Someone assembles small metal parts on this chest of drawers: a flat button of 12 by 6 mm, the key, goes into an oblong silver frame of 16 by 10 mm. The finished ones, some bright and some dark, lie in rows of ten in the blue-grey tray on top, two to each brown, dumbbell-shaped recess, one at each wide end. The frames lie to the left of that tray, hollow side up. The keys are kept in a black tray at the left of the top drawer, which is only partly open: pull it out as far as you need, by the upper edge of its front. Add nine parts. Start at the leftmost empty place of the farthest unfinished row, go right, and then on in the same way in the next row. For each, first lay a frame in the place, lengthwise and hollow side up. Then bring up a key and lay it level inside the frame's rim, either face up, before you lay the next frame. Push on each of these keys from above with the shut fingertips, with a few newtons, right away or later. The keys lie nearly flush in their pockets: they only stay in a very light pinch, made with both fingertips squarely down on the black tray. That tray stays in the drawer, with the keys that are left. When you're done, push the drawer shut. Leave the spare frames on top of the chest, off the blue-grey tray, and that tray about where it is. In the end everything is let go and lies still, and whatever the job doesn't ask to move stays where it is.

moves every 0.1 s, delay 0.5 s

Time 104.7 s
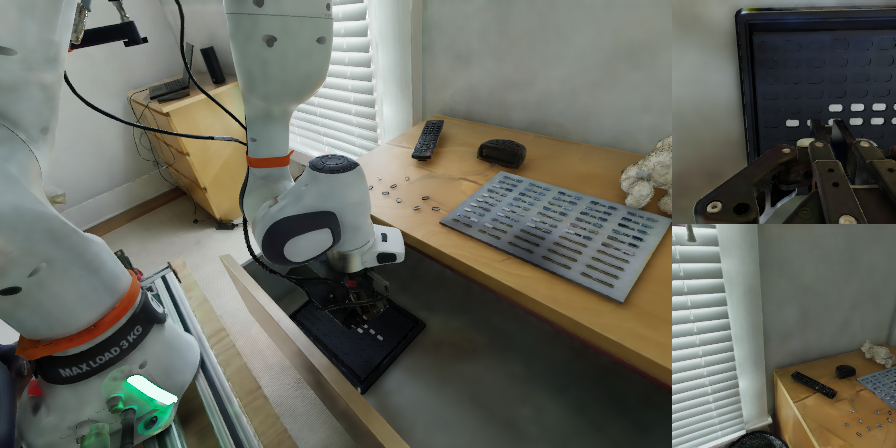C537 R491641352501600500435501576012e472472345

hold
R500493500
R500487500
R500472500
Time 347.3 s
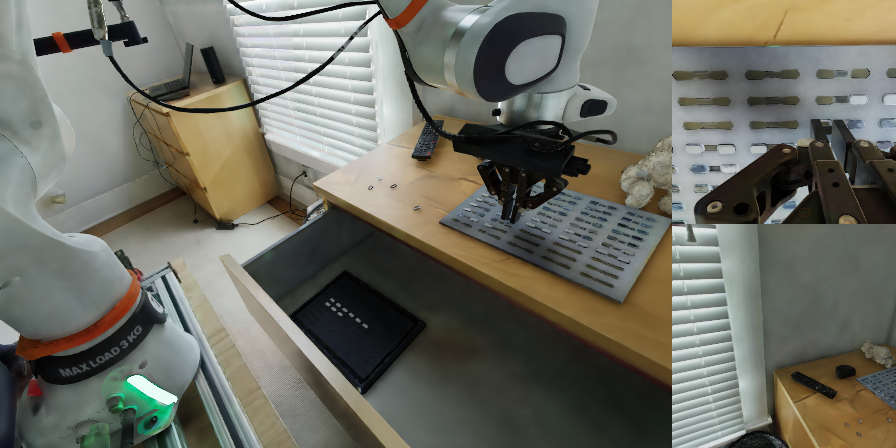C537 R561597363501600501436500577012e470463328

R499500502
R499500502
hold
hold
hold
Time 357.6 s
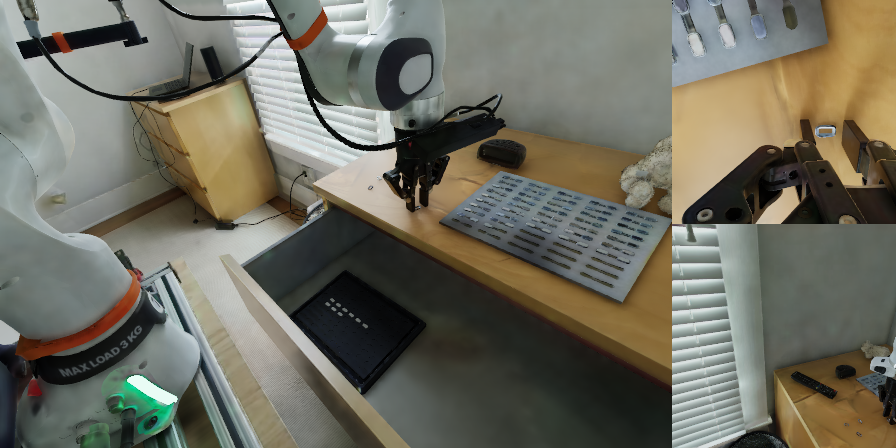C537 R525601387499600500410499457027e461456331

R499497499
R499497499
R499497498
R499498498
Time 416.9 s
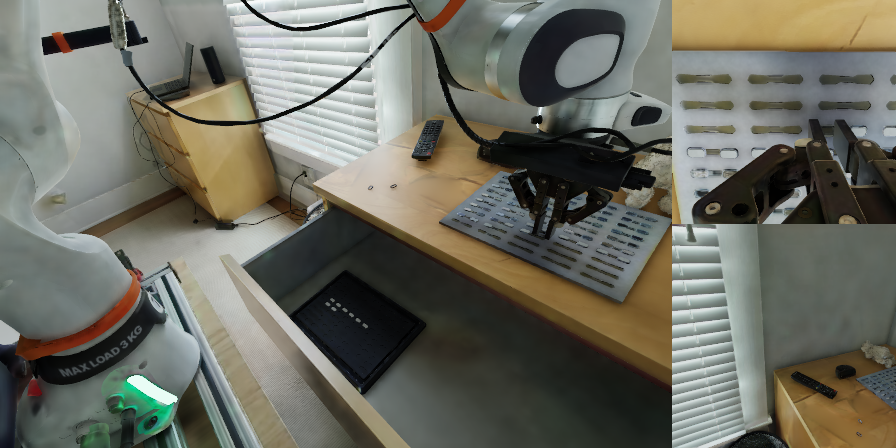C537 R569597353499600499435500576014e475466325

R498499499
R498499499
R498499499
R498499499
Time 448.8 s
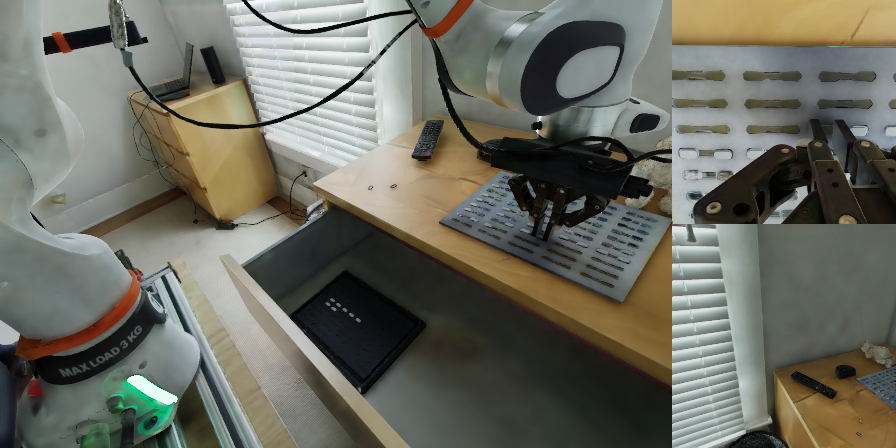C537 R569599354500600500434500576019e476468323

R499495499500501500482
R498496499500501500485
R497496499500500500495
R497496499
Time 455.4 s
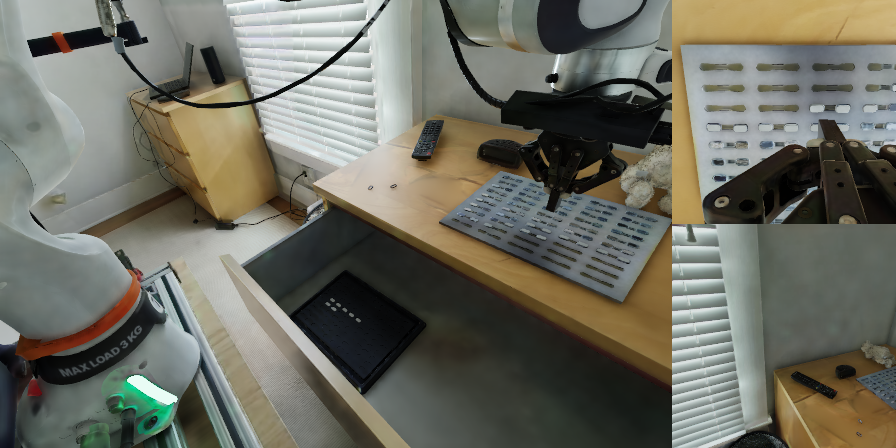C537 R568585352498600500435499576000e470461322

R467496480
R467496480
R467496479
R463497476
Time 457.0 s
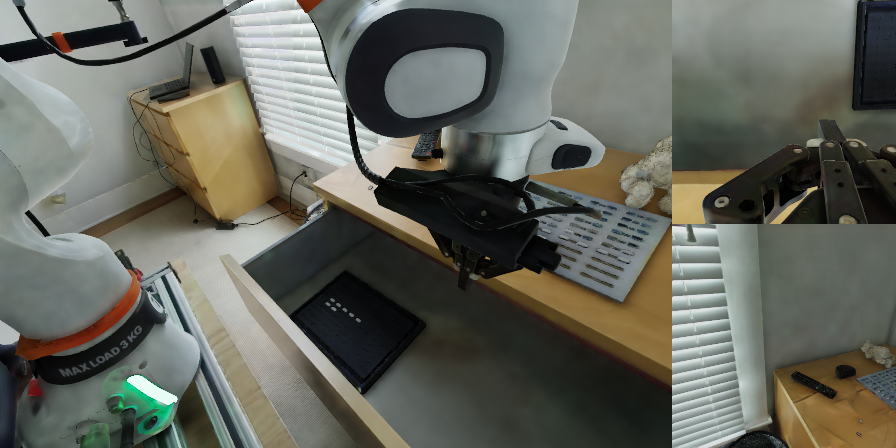C537 R526588322497600500436498577000e442444315

R475496481500500497500
R474496480500500496500
R472496479500499496500
R468497475500499496500
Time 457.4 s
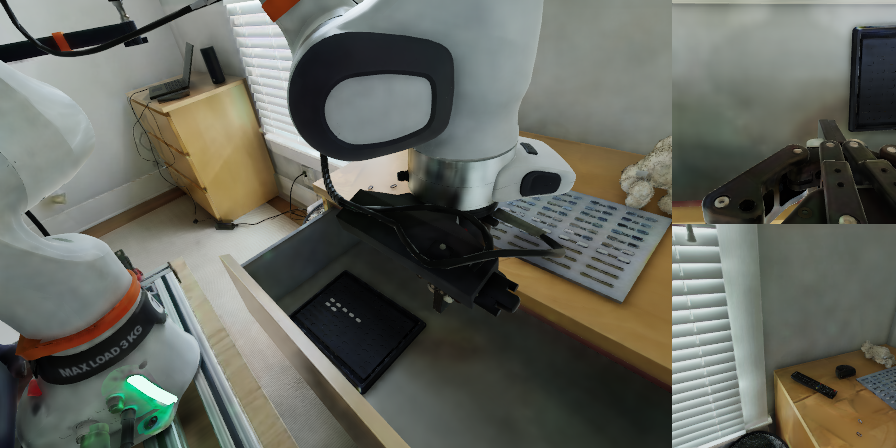C537 R517589315497600500436498577000e436442314

R476496480500499497500
R475495479499500497500
R474495478499500496500
R469496474499499496500
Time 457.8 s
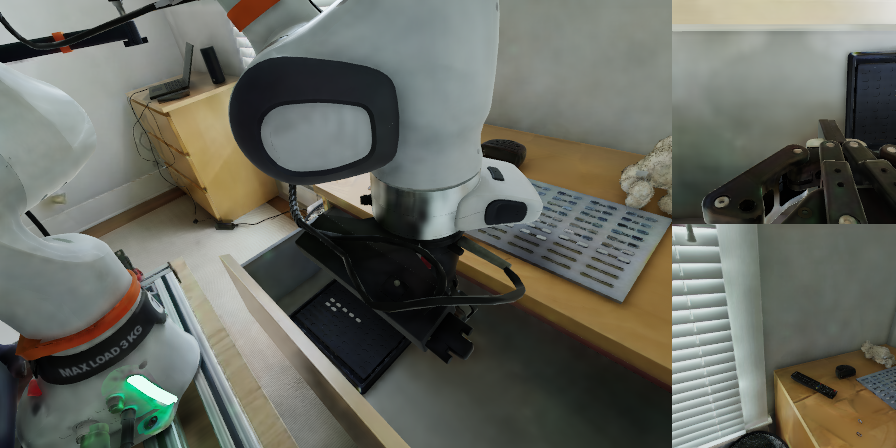C537 R508590310497600500436498577000e431440314

R477496479499499496500
R476500478499499497500
R476505477498498497500
R479507478498498497500
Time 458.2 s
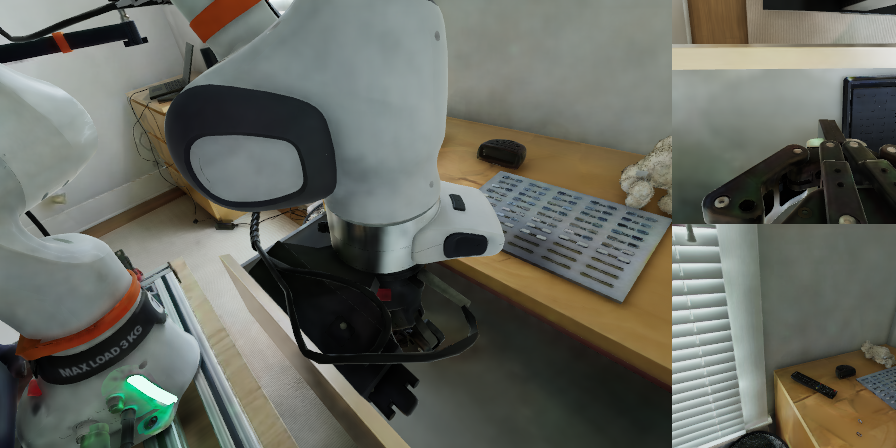C537 R498591303497600501437497578000e424439313

R482517481498498497500
R487526484498498497500
R494535489499498498500
R498541492
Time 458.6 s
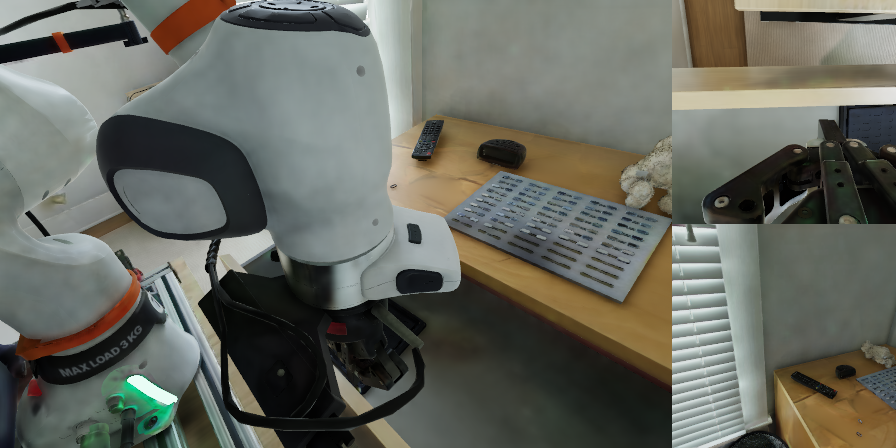C537 R489592297497600502437497578000e419439312

R501537495
R504535497
R508530498
R512526499
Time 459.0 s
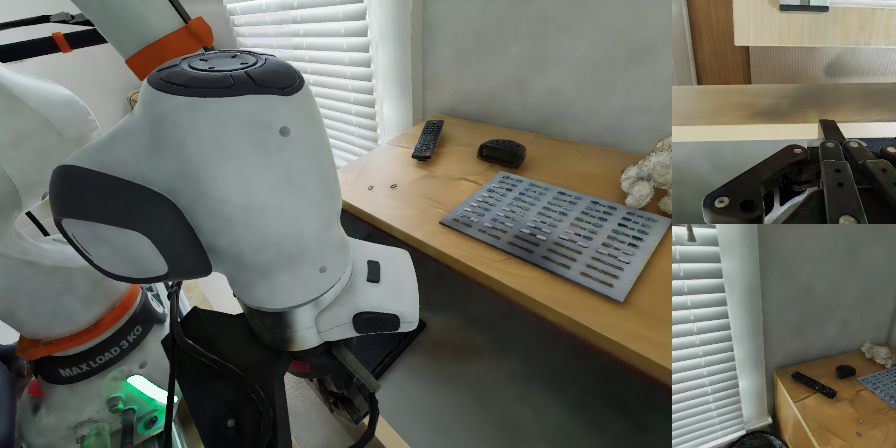C537 R483598292500600501437499578000e422439310

R513522498
R513519497
R513514497
R513512498
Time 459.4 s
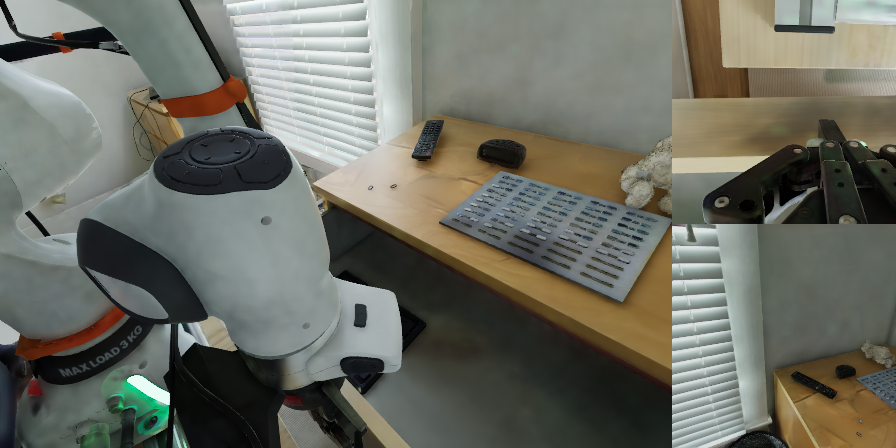C537 R480607291499600501437499578000e436442308

R513512499
R512512499
R512513499
R512511499
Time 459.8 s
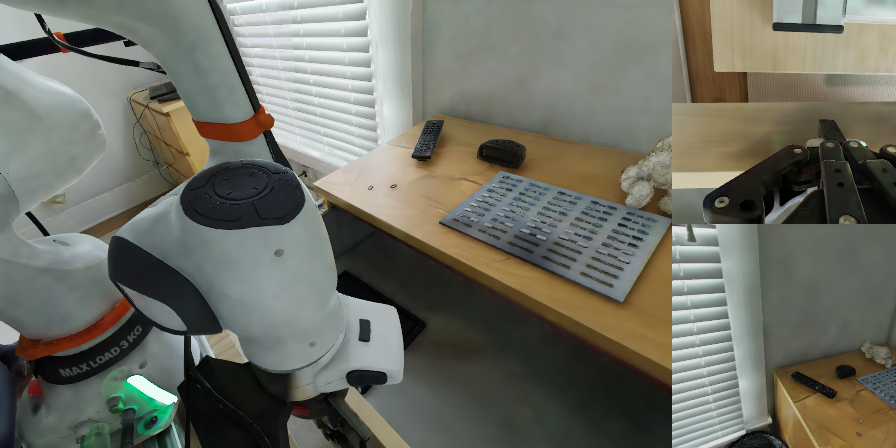C537 R480612291498600501436498577000e445445306

R512508499
R513506500
R513504500
R513503500
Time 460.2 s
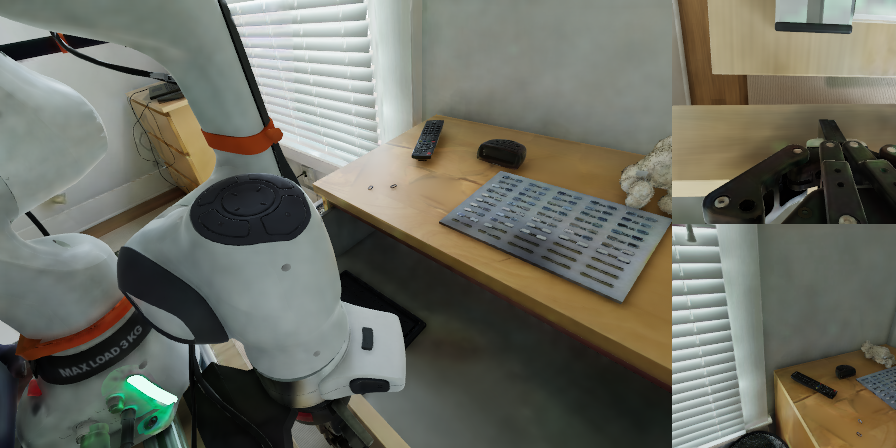C537 R480615291498600500436499577000e449447304

R512503500
R510503500
R506502499
R503502499
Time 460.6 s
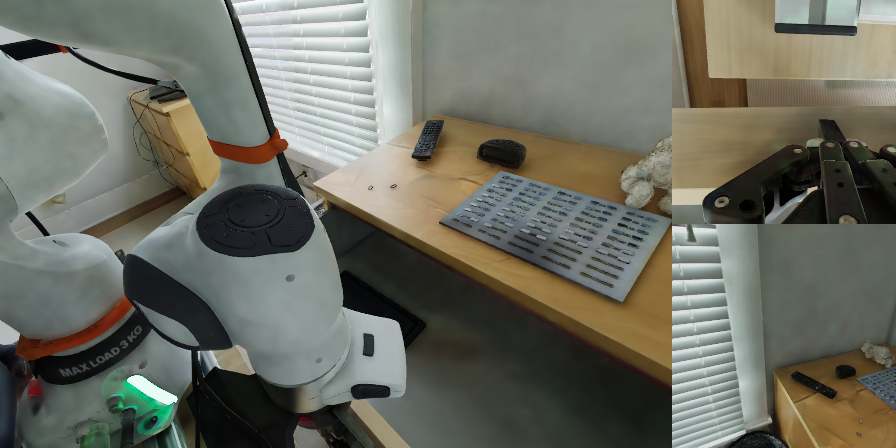C537 R480616291498600500436498577000e451448303

hold
hold
hold
hold
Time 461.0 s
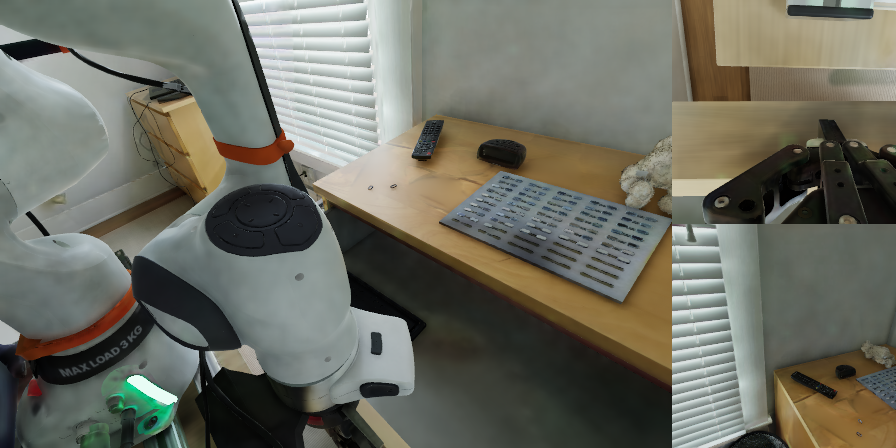C537 R483616291499600500436499577000e452449303

hold
hold
hold
hold
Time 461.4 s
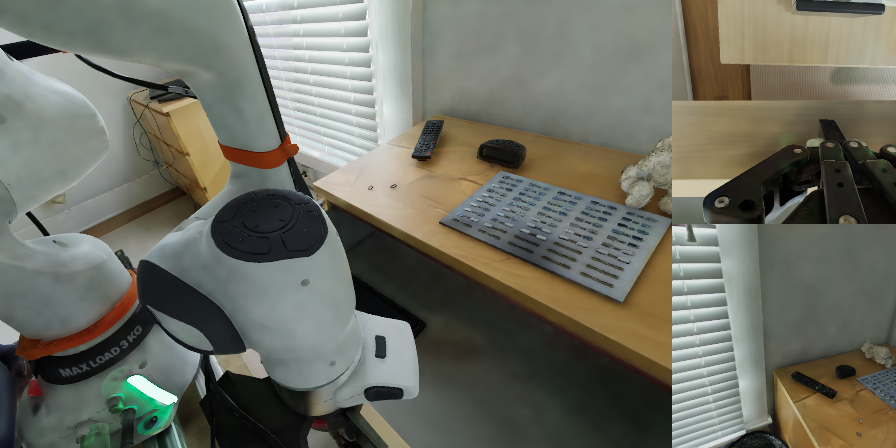C537 R483617291500600500436499576000e453449302

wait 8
R503498503
R506498506500501499500
R510498510
R514498513501501498500
R518499516502501498500
R521499518502502497500
R527500521503502497500
R534500526503502496500
R544500534504501495500
R551501540505501494500
R547502536505501495500
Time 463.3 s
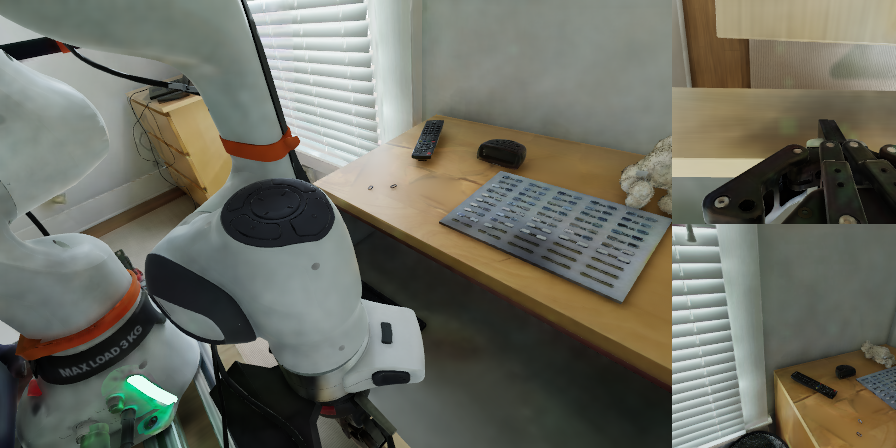C537 R486616294501600501435500576000e453449303

R548502537505501495500
R548503537505501495500
R542504532505501496500
R545504534505502496500
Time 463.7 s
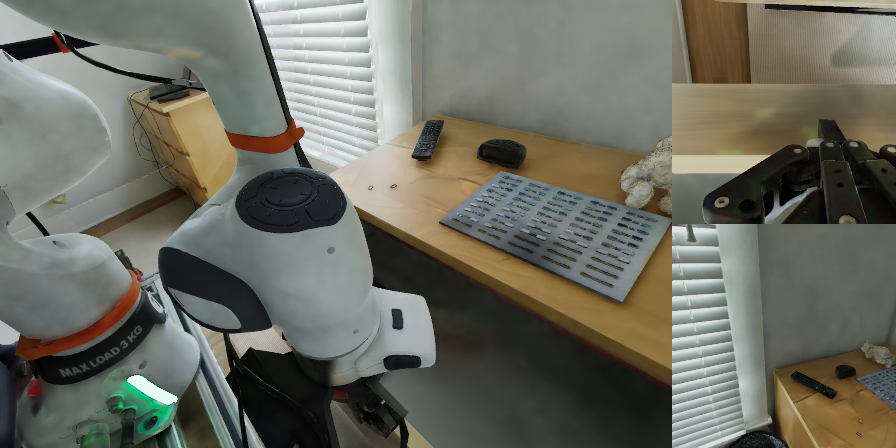C537 R492616299504600504436500576000e453449303

R548503537506502495500
R543503533505502496500
R547503536505502495500
R550503538506502495500
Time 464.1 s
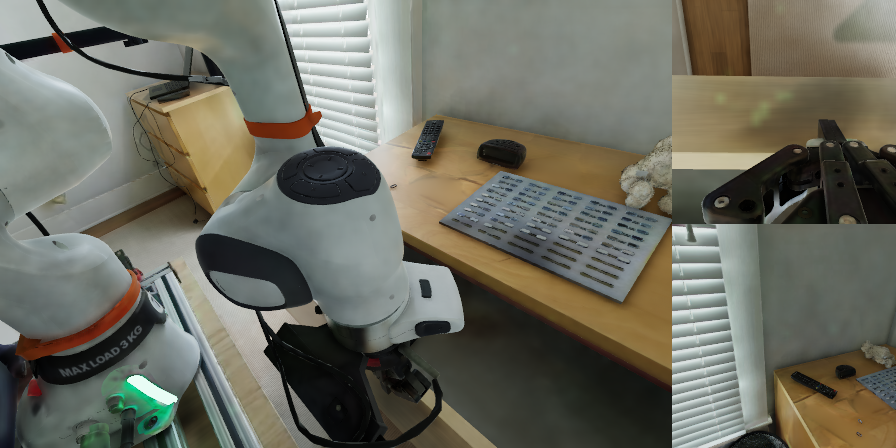C537 R502615307508599507435500576000e456451303

R545503535505502495500
R548503538505502495500
R551503540505502494500
R545503536505502495500
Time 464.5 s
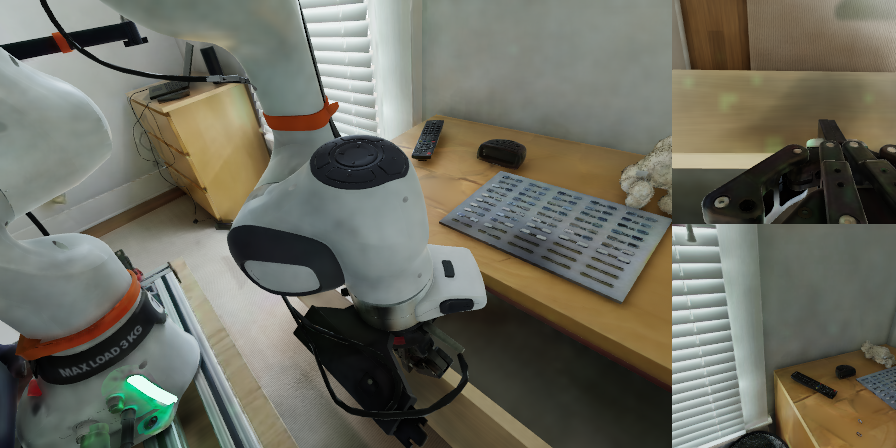C537 R510615314511599510435500576000e459452303

R548503539506502494500
R550503541506502494500
R543503535505502495500
R542503534505502495500
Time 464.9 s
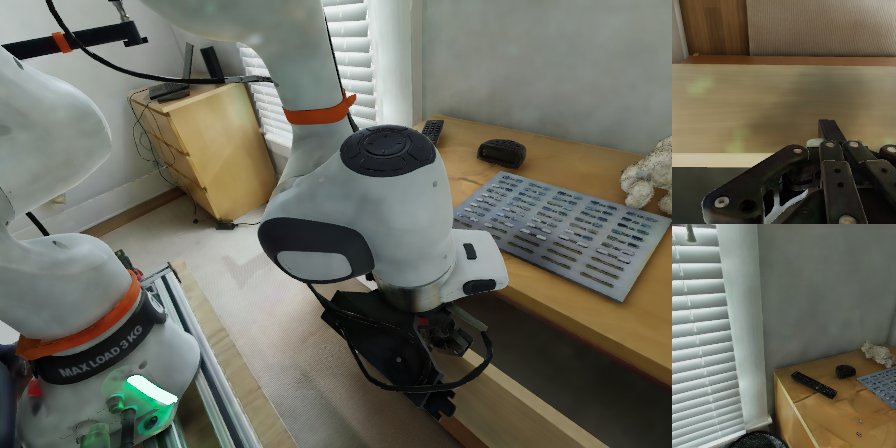C537 R517615320514598513435500576000e461454303

R540503533505502495500
R533503527504503496500
R531503525503503497500
R529503524503503497500
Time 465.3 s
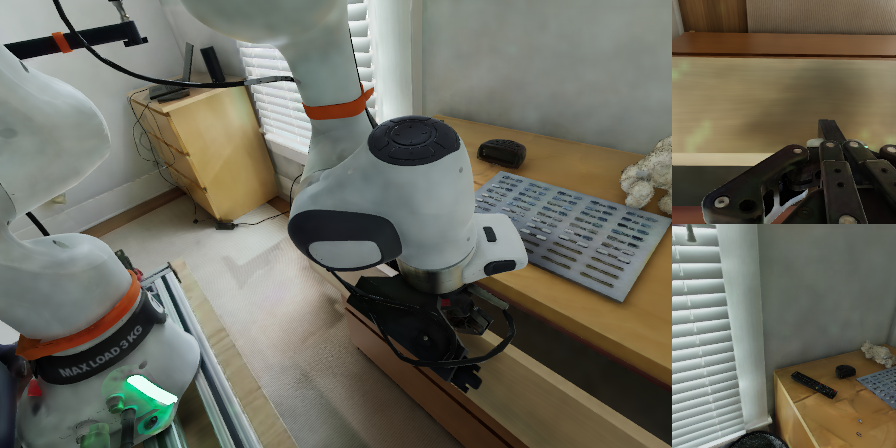C537 R527615328518597517435499576000e465457304

R528504524502502498500
R528504523502502498500
R524504520502502499500
R523504519502503499500
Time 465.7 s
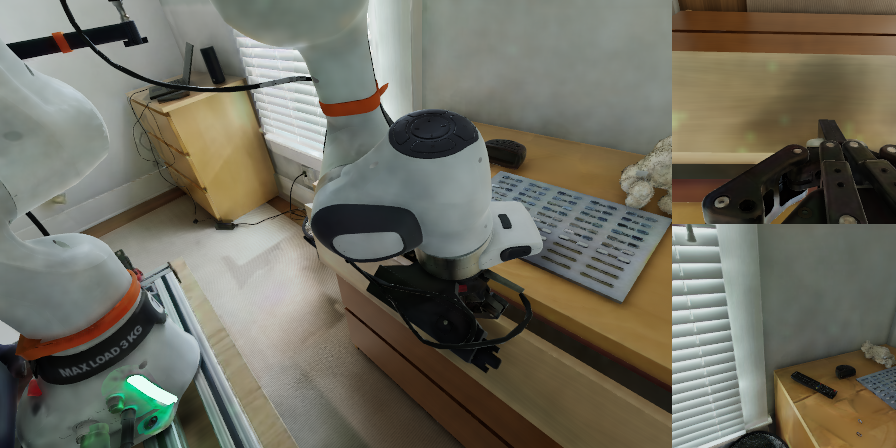C537 R533615333521596519435499576000e468459304

R521504518502503500500
R521504518502503500500
R521504518
R521504518
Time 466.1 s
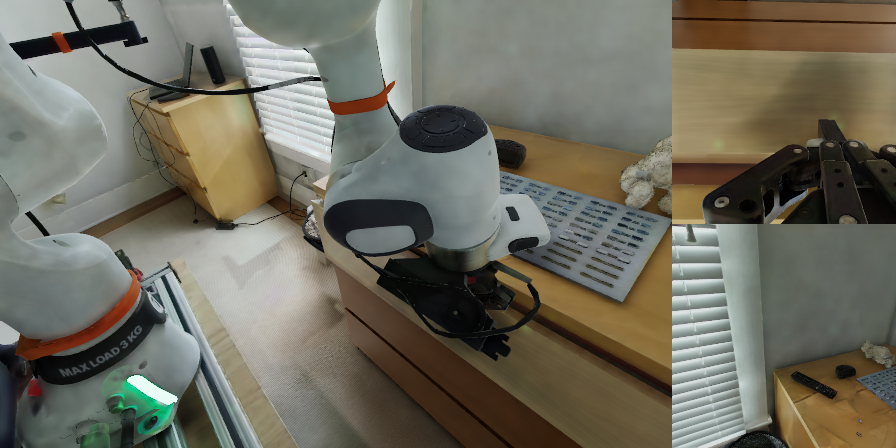C537 R537615336522596519434500575000e469461306

R520504517
R518504515
R518503516
R517503516
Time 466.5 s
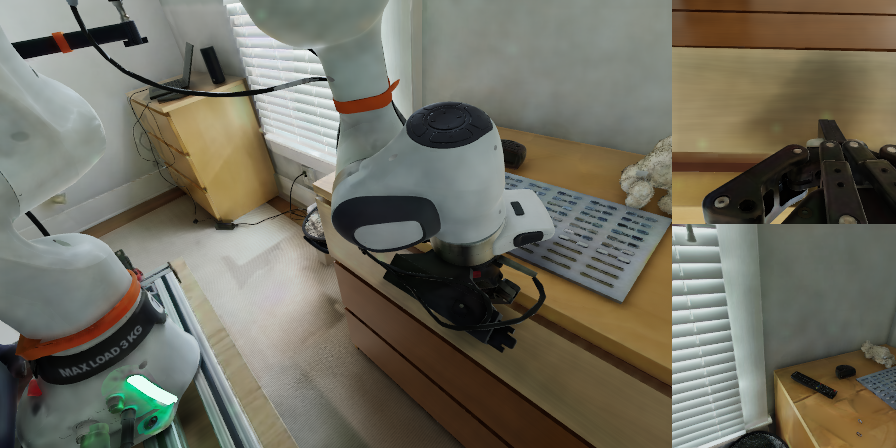C537 R539614338523595520435500576000e470461307

R517503516
R517503517
R517503517
R517503517
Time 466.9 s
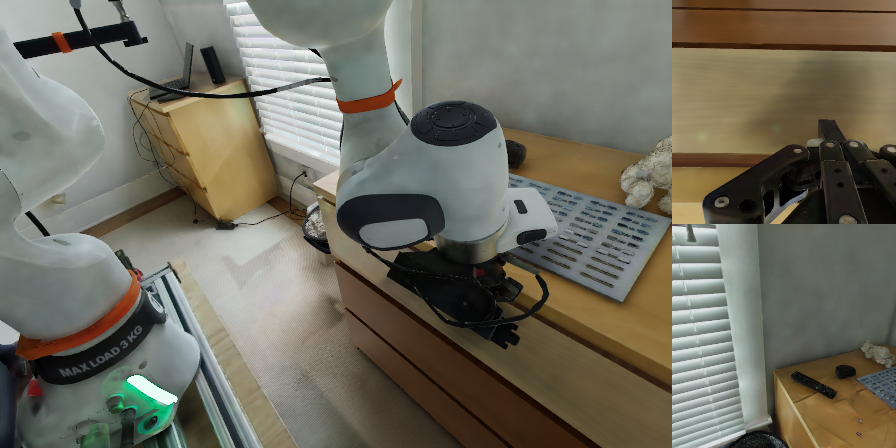C537 R540615338523595519435500576000e471462308

R517503517
R513502513
R509501509
R500499501
R491496492
R481484484
R470472477
R470454479500500501540
R474439484499499501540
R476430489498498502540
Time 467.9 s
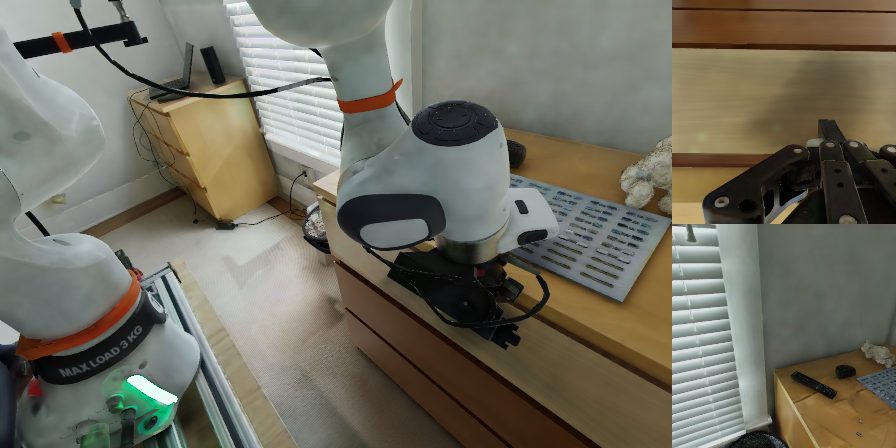C537 R541614337523595520436500577000e469461306

R477426491497498503540
R477429489496499503540
R477432489496499504540e404478641
R478437492496499503540e410491646
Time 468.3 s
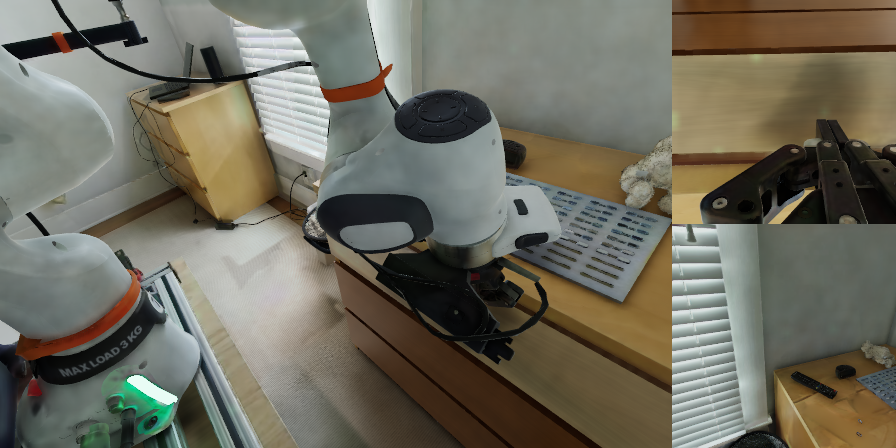C537 R537604332525594523437498578012e460455301

R483436499497498502538e415503638
R493439506497498498529e427510614
R501444507496498496519
R502461510497498496510
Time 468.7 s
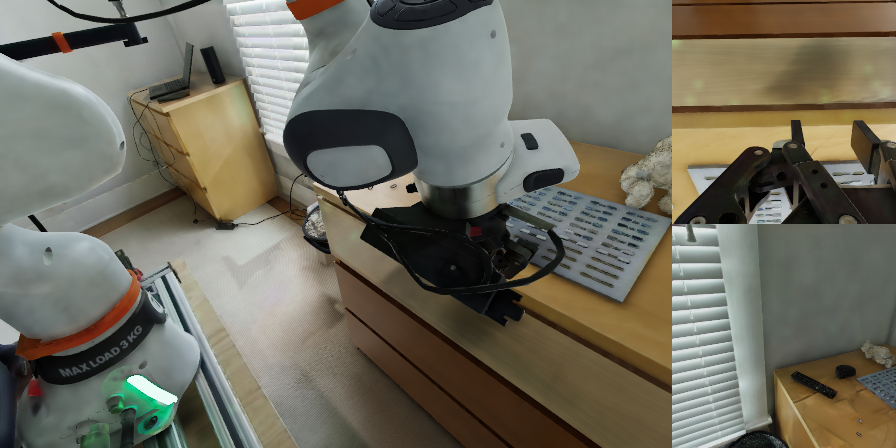C537 R534586328525594523437498578050e441445309

R500478513
R500489513503499499500
R500495513505499500500
R500497514506499500500
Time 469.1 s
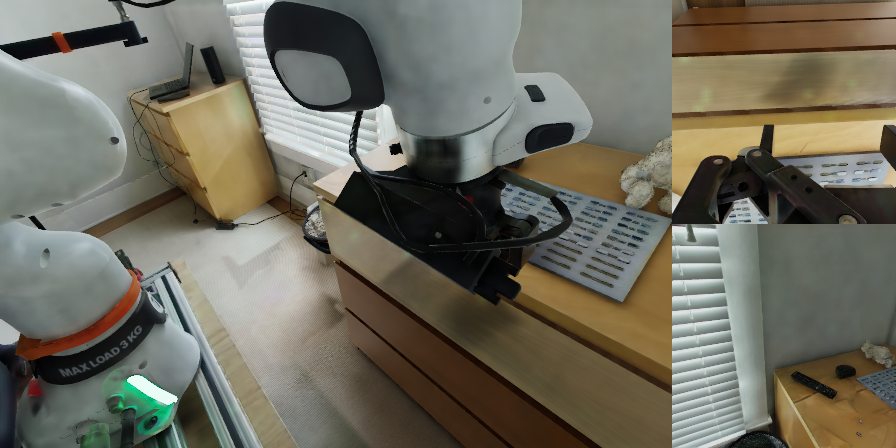C537 R529573325522596520437498578087e425443334

R500497515506499500500
R501497514505499500500
R502497511503499500500
R502498507
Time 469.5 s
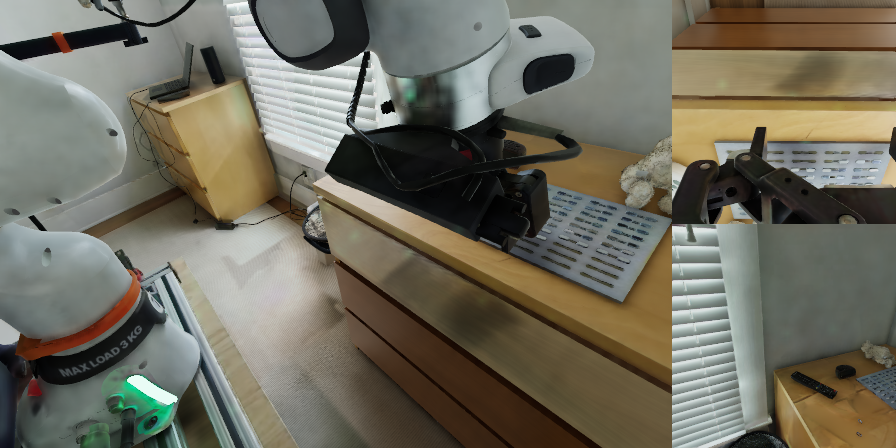C537 R529568324523596515437503577088e418445344

R503498504
R503498502
R503499500
hold
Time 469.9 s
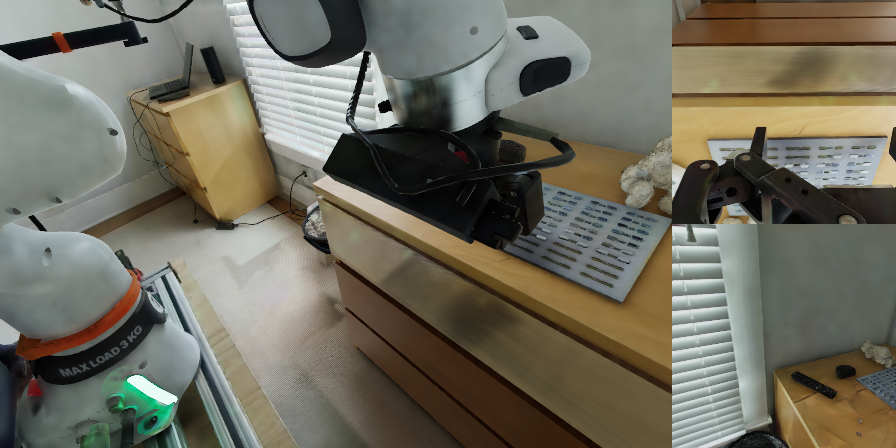C537 R528568327523595519436500577088e417445344

hold
hold
hold
hold
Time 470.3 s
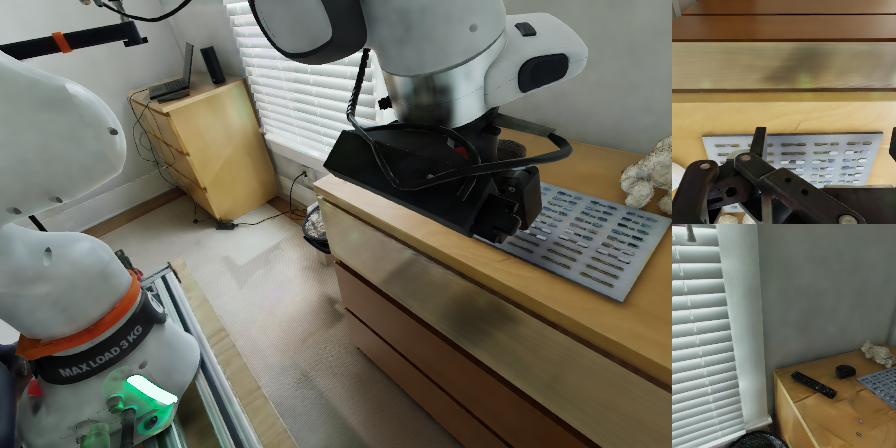C537 R529567328523595520436499577088e417445344

hold
R500500498
hold
hold
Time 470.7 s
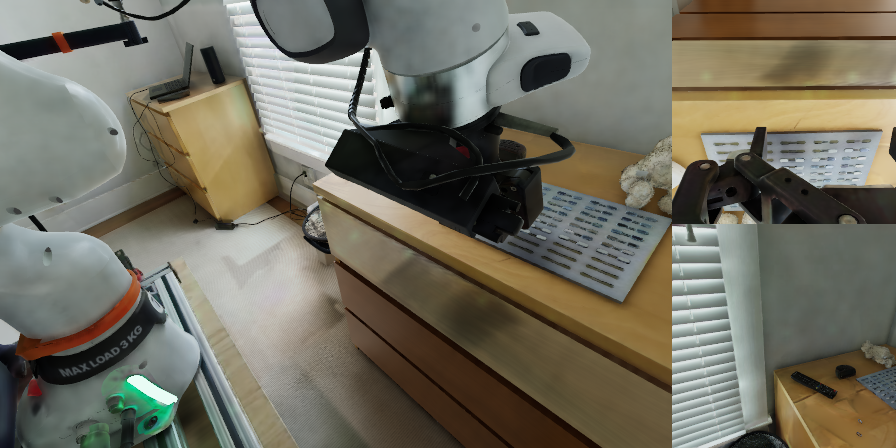C537 R529567329523595521436499577088e417445343

hold
hold
hold
hold
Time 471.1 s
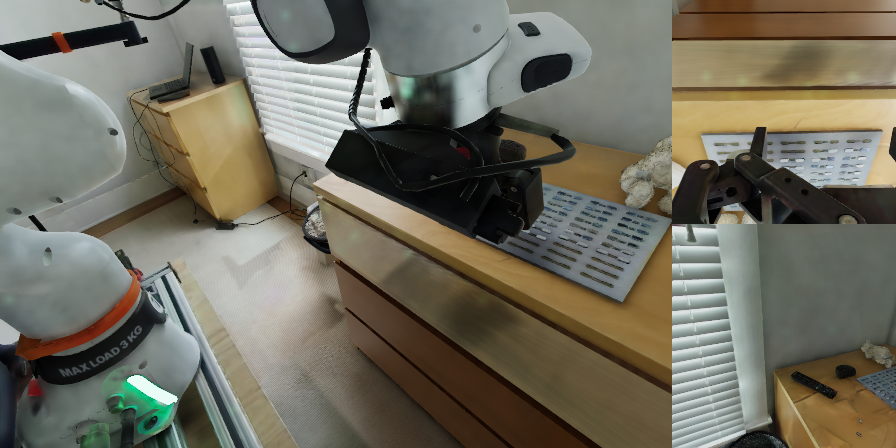C537 R529567328523595521436499577088e417445343

hold
hold
hold
hold
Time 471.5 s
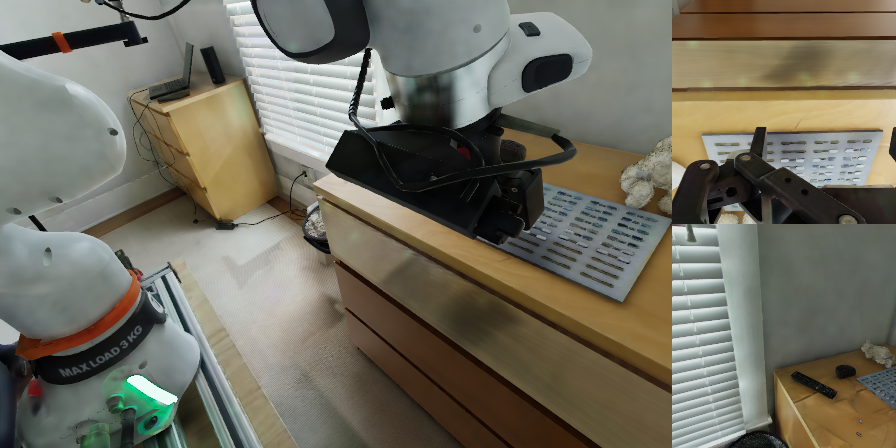C537 R529567328523595521436499577088e417445343

done
